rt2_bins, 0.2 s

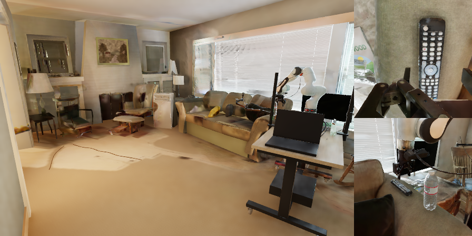R 543 419 254, 15 -5 -99, 25 97 -1, 74. Camera -2720 -219 770, 77 60 -23, 61 -79 0

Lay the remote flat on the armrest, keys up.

0 128 128 128 128 128 128 42
